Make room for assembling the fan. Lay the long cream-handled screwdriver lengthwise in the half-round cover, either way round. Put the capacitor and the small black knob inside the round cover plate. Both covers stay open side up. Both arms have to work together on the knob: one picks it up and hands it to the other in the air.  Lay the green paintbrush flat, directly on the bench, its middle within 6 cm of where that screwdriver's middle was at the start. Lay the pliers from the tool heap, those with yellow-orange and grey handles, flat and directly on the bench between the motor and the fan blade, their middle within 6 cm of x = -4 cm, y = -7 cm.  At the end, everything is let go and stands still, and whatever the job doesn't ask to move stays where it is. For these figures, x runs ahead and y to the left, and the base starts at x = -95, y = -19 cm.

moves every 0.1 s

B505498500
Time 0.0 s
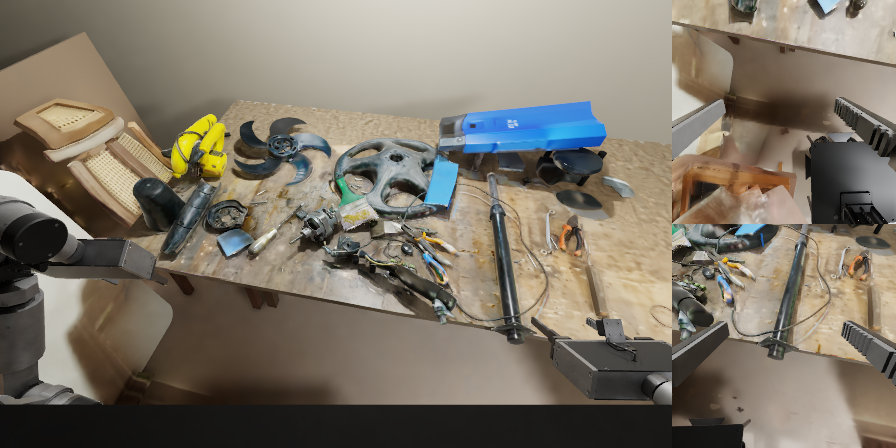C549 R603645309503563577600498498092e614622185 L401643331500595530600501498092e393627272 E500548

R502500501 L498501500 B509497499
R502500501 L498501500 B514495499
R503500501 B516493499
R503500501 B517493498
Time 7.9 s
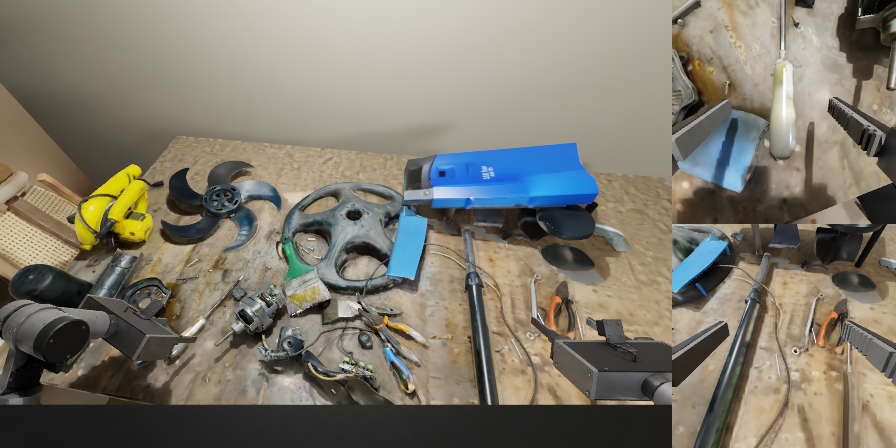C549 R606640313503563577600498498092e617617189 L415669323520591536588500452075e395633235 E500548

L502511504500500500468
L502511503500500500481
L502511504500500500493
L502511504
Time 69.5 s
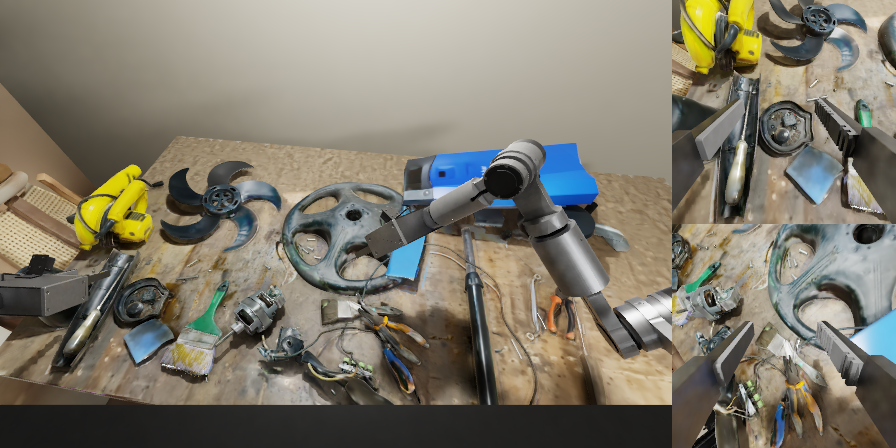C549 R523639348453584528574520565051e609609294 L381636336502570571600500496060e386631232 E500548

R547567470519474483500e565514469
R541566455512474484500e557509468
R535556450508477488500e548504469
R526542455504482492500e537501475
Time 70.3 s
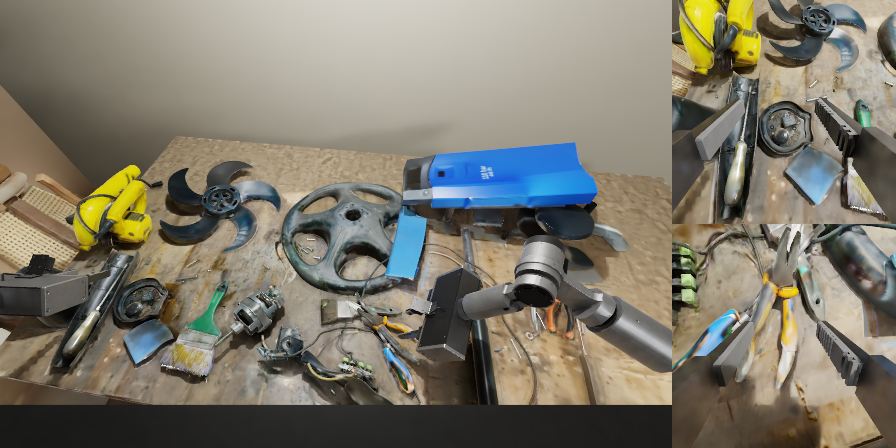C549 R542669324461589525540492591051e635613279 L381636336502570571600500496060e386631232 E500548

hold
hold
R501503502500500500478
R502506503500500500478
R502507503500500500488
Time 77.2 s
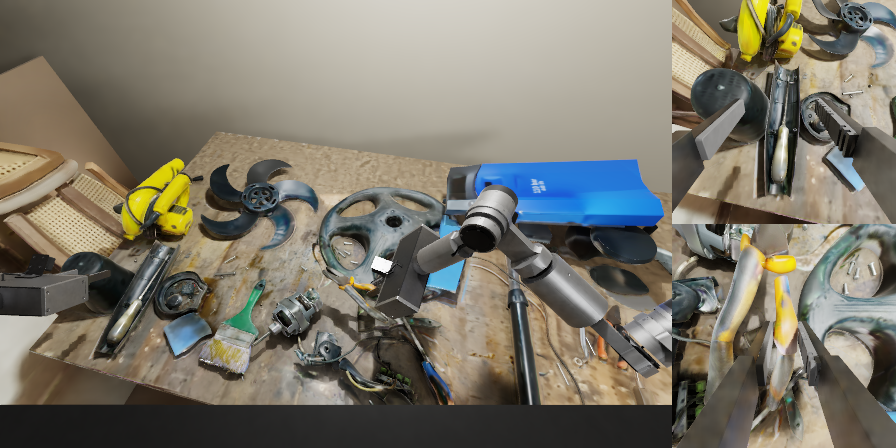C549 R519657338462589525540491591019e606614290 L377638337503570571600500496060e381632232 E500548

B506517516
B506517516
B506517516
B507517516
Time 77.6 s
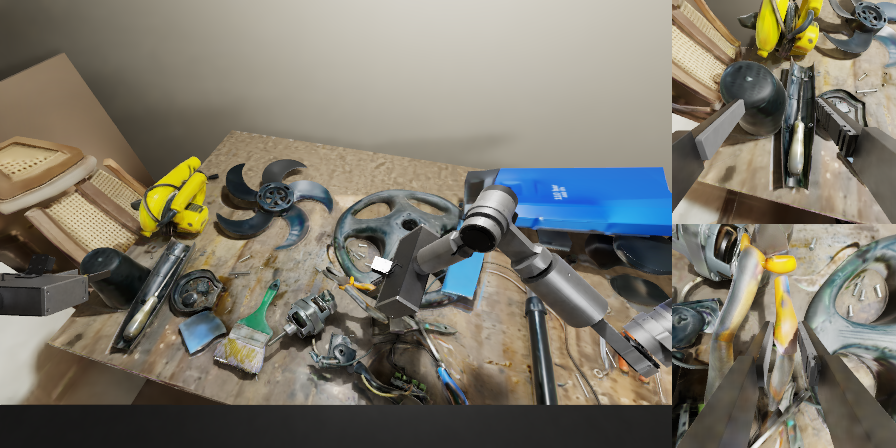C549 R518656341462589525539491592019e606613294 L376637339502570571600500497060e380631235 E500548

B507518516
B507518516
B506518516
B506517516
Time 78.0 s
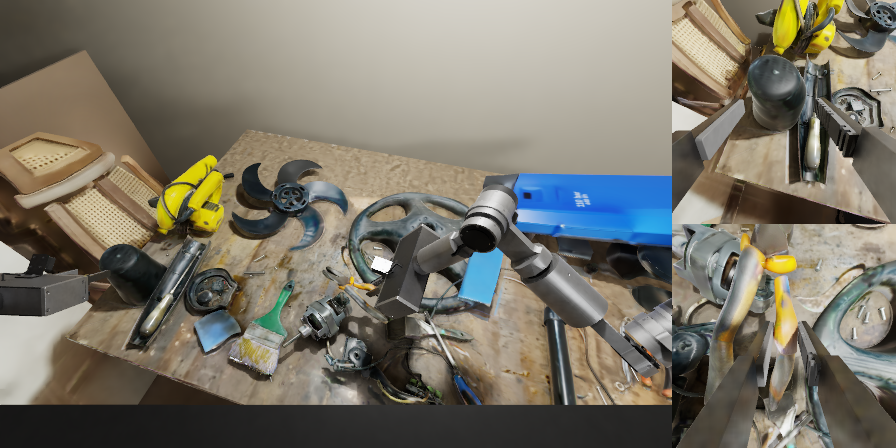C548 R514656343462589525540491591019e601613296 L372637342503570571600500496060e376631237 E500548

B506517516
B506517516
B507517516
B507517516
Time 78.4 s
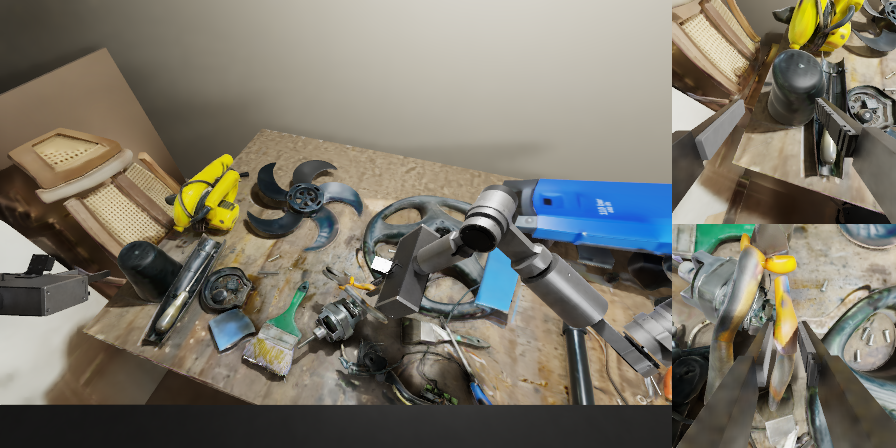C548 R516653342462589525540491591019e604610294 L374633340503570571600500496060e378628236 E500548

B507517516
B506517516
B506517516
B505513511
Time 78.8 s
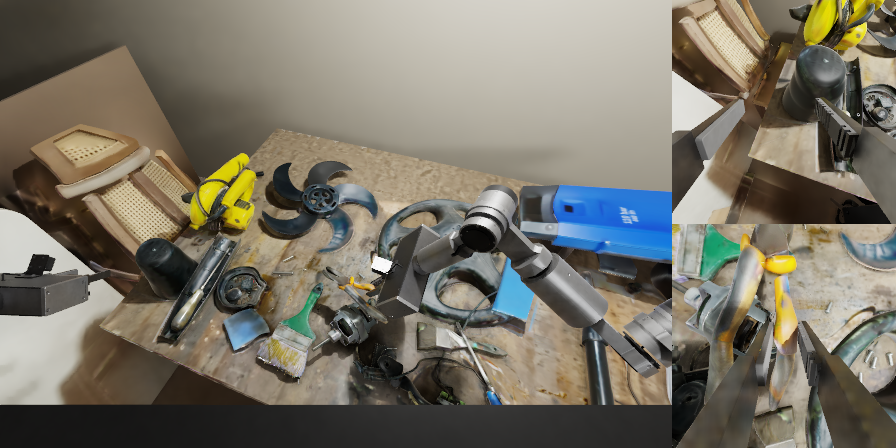C549 R519658338462589525540491591019e606615290 L377639337503570571600500496060e381633233 E500548

B503508507
hold
hold
hold
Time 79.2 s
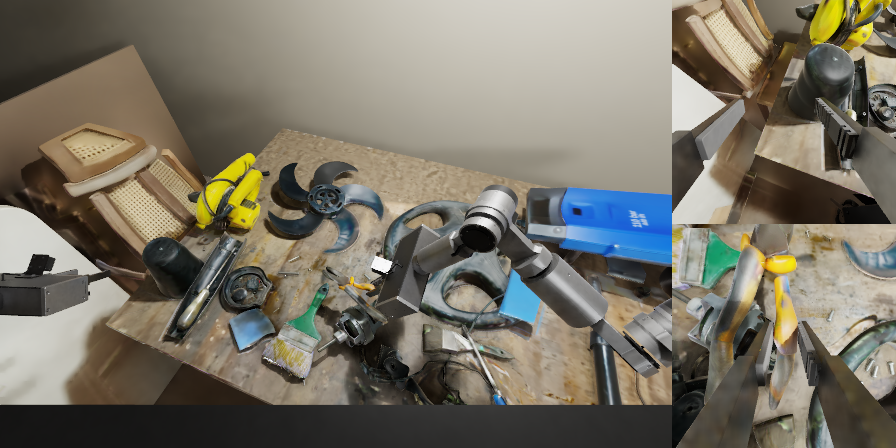C549 R518658339462589525540491591019e605615292 L376639338503570571600500496060e380633233 E500548

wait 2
R499500503500502500490e497500501
R497501512499507500490e491500502
R495501522498514501490e482500503
R493502530498521502490e475501503
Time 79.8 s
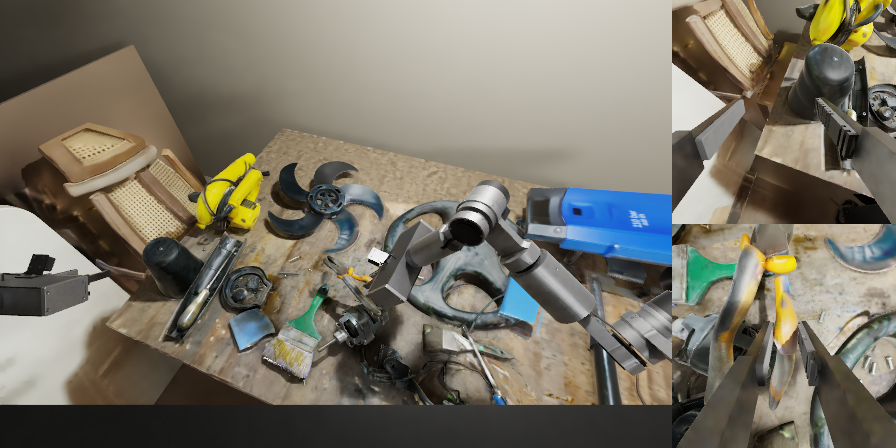C549 R516659346466589529554494584019e600615293 L376639338503570571600500496060e380633233 E500548

R493505533498525501490e468500502
R493508533497528501490e463499501
R494511530496531501490e459498500
R493512524496532500490e456496498
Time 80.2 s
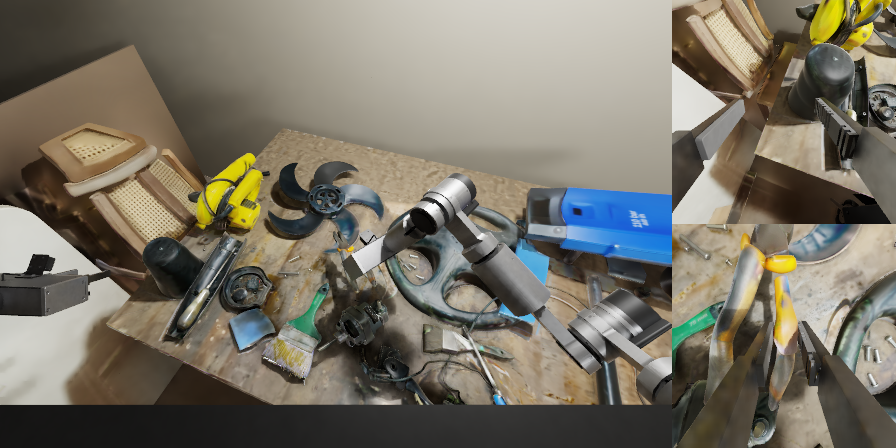C549 R514662359477590536582498557019e586615293 L376639338503570571600500496060e380633233 E500548

R494515516497531499490e455495495
R495516508497529498490e458495493
R496517502497527497490e460493492
R497515497499523497490e464493490
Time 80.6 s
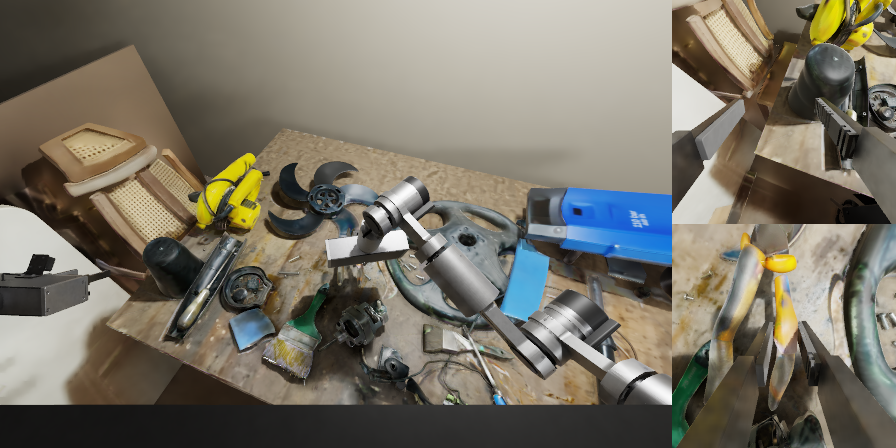C549 R513669363499592538599496510019e566611290 L376639338503570571600500496060e380633233 E500548

R497512492500519497490e470494489
R497510490500515496490e475494491
R497507492500511497490e480494493
R498503495500506498490e489497495
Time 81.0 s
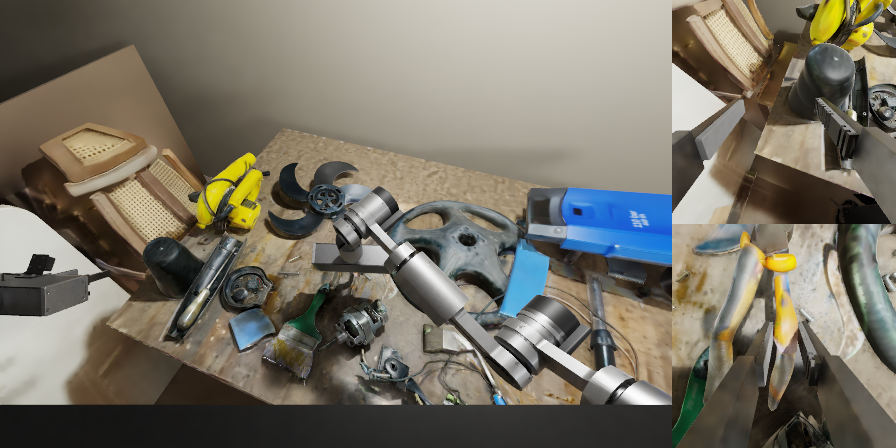C549 R512673360511592537599492490019e557609287 L376639338503570571600500496060e380633233 E500548

R499501498e496499498
hold
hold
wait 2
R501506500
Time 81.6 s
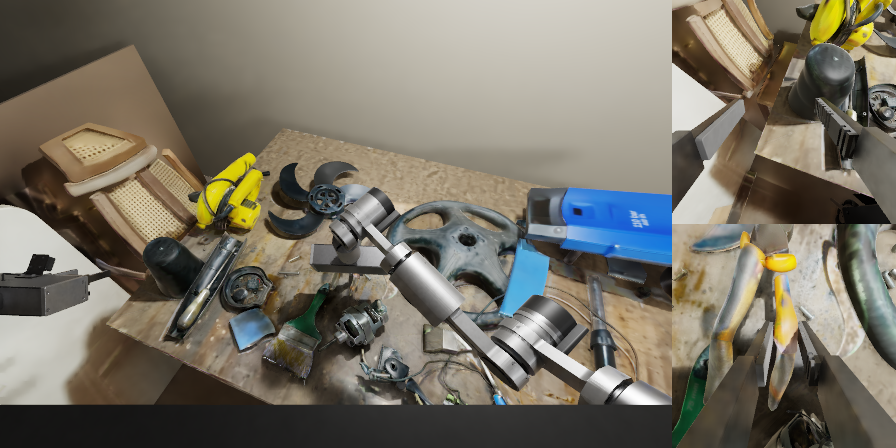C549 R511674360512592537599492489019e555609286 L376639338503570571600500496060e380633233 E500548

R501511499501500501490
R501513499
R501514499
R501514499
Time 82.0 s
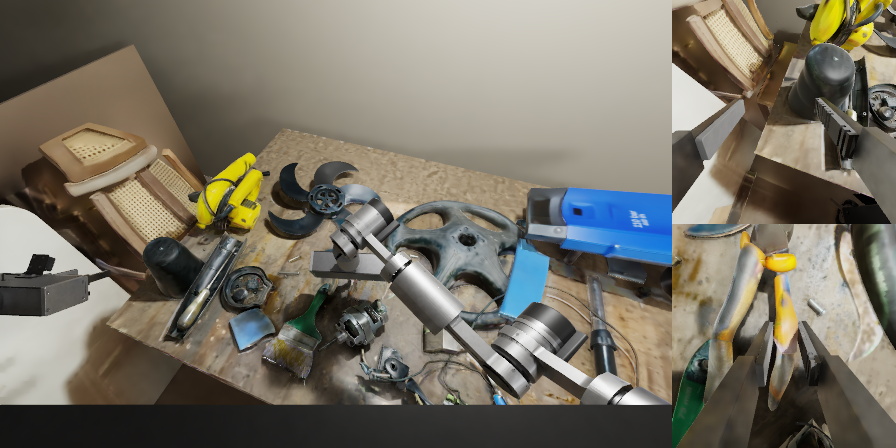C549 R510679359510592538599493489019e556611284 L376639338503570571600500496060e380633233 E500548

R500513499501499500490
R500511499
R501509499
R501505500500500500514
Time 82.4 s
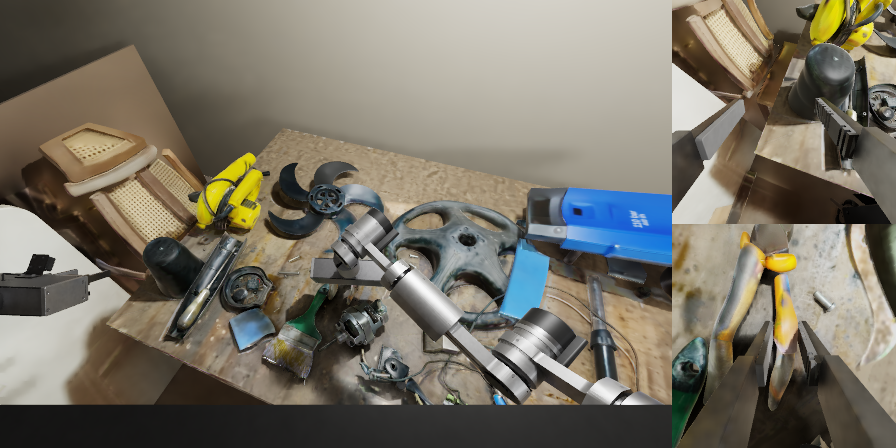C549 R510683359510592538599494490021e556612283 L376639338503570571600500496060e380633233 E500548

R500502500500500500510
R500500500500500500505
hold
hold
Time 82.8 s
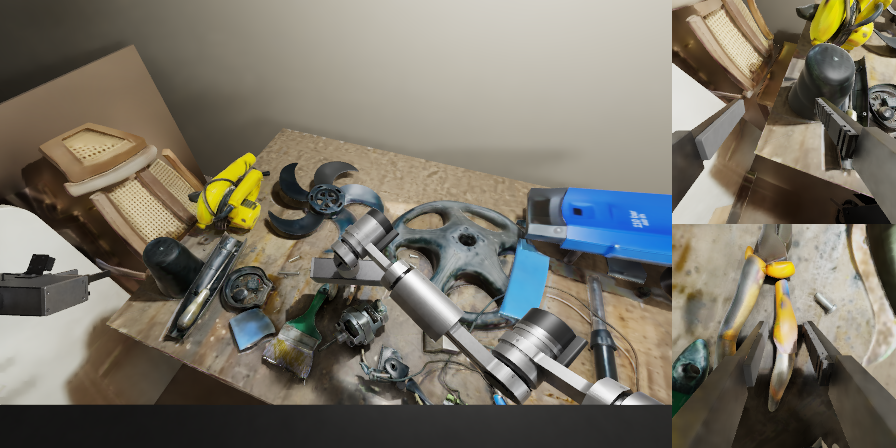C549 R510683359510592539599494490028e556612283 L376639338503570571600500496060e380633233 E500548

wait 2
R500494499
R500488499
R500480499500500500540
R500475499500500500540e495497499
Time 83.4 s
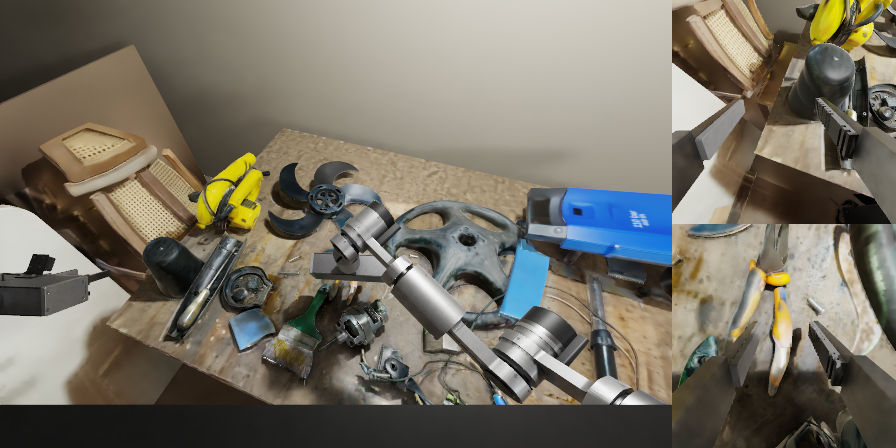C549 R511676359510591539599493490045e557612284 L376639338503570571600500496060e380633233 E500548

R506469495500500500536e500502497
R512464490500500500523
R519465486500501500510
R524465483
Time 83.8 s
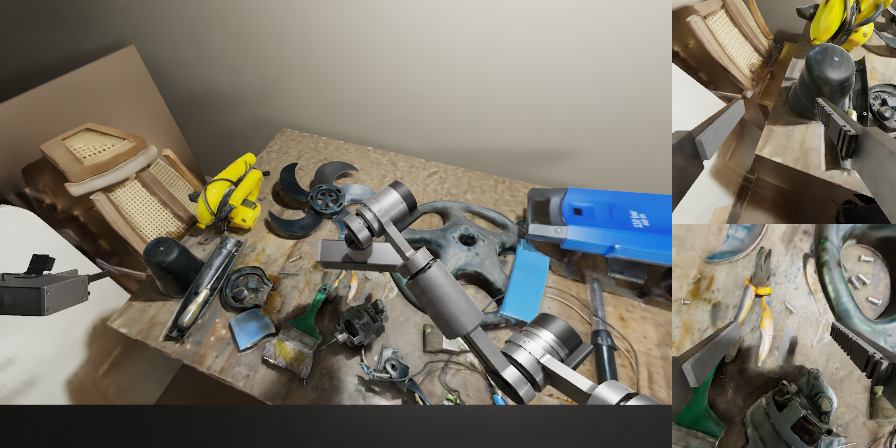C549 R516660354510591539599494489074e559614283 L376639338503570571600500496060e380633233 E500548

R524467483
R524467483
R514481490
R503495499
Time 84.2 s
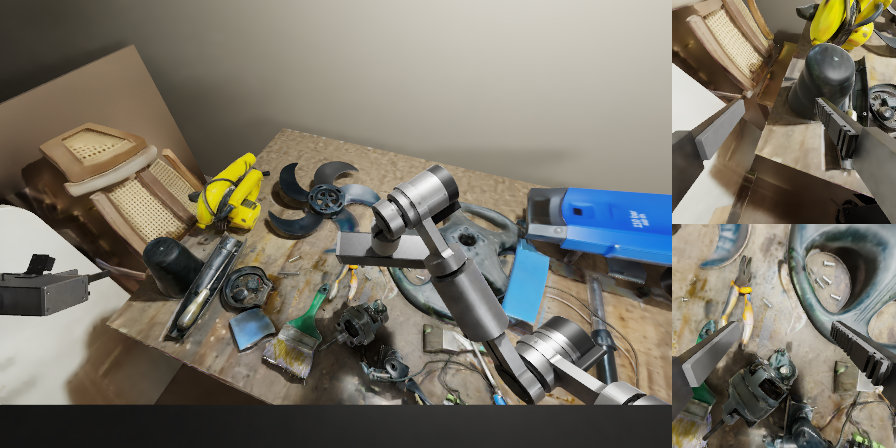C549 R524650349510591539599494489074e563615284 L376639338503570571600500496060e380633233 E500548

hold
hold
hold
hold
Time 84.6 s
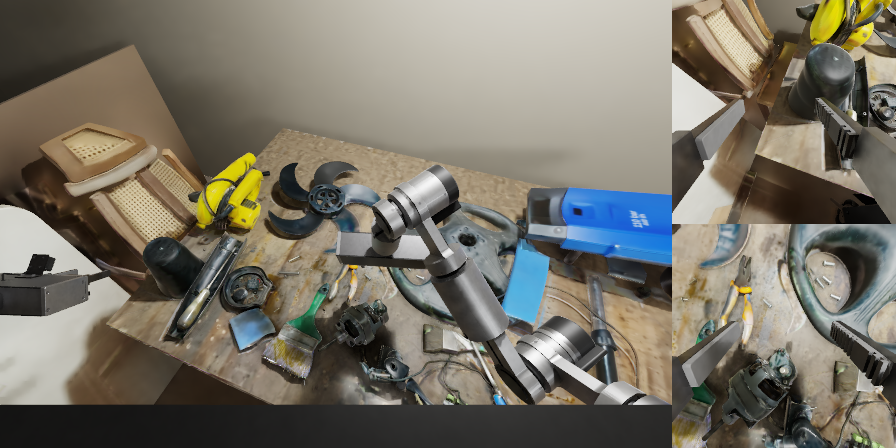C549 R524650349510591539599494489074e563616284 L376639338503570571600500496060e380633233 E500548

hold
hold
hold
hold
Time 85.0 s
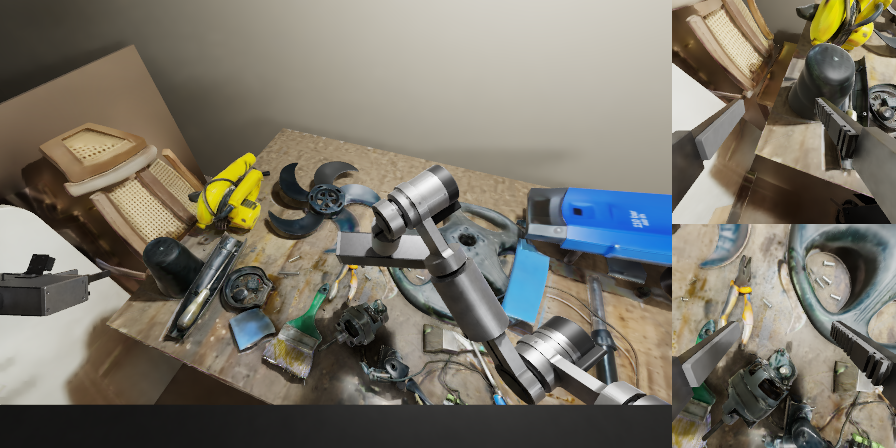C549 R524650349510591539599494489074e563616284 L376639338503570571600500496060e380633233 E500548

hold
hold
hold
hold
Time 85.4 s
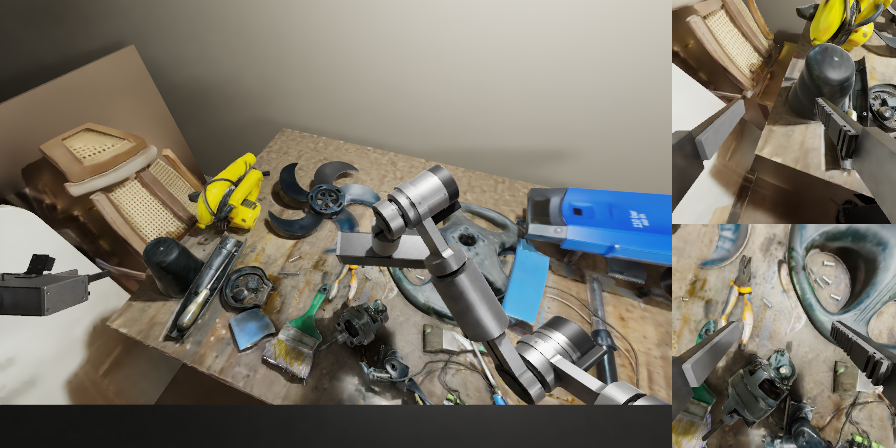C549 R524650349510591539599494489074e563616284 L376639338503570571600500496060e380633233 E500548

done
